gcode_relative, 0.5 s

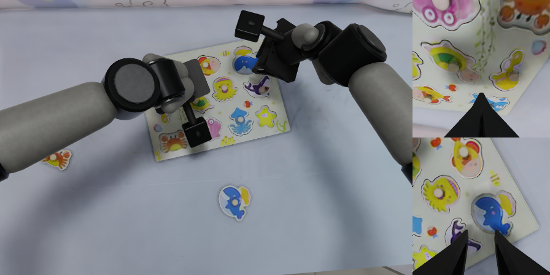R 523 -212 51, 11 35 -93, 94 -35 -3, 31. L 467 -35 49, 18 7 -98, -36 93 0, 0. Camera 292 -55 620, 14 -6 -99, -5 -100 6

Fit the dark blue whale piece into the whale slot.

T1 G91 G1 X-61.1 Y12.4 Z-1.1 A-9.0 B3.6 C9.6 S32.0
T2 G91 G1 X1.4 Y9.9 Z0.0 A0.2 B-0.6 C-14.0 S0.0
